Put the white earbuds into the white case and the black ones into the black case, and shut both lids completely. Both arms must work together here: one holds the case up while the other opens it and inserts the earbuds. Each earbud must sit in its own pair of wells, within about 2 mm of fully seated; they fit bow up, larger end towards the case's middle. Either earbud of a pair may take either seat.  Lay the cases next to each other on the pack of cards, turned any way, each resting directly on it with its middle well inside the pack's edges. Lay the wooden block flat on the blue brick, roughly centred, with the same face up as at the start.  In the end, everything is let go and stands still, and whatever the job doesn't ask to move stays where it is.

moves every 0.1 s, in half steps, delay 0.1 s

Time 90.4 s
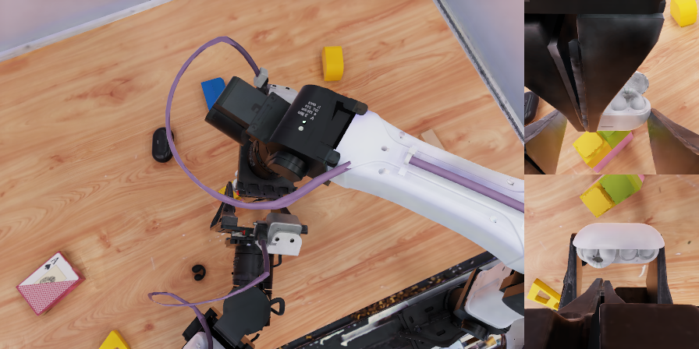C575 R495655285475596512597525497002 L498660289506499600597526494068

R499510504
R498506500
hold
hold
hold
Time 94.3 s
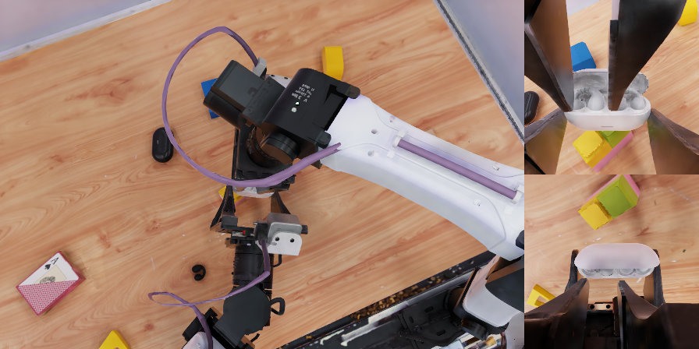C575 R495655289476597510597524496027 L498660289506500600596526494068

R526478554484496503500
R521498538484494500500
R515518531481490498500
R511522520482490500500
R504514520484490501500
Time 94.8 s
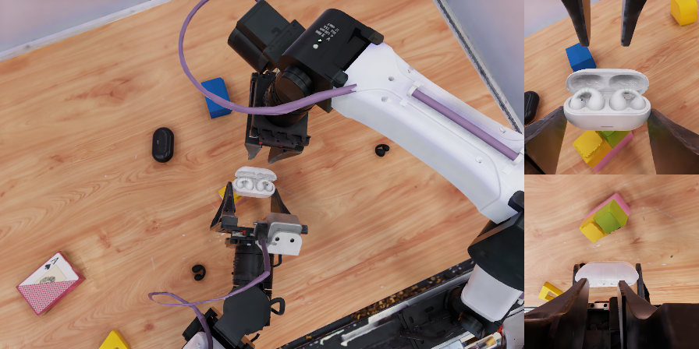C575 R499653300475597501597525494027 L498660289506500600596526494068

R499516513490492502500
R497516507495494503500
R493518497
R492512493
R492518492
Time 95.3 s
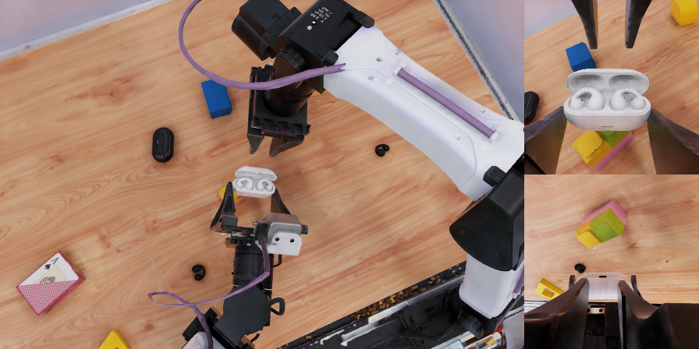C575 R500655303474597497597525495027 L498660289506499600596526494068

R493522487
R493524485
R490522484
R488514484
R486506485
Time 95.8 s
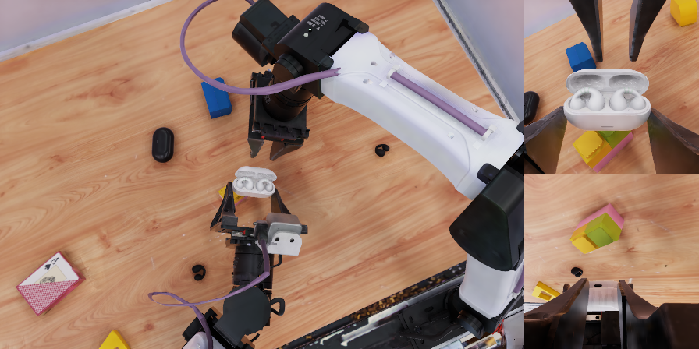C575 R500660302475597496597525495027 L498660289506499600596526494068

R487500487
R489498488
R491498488
R491498488
R493498487
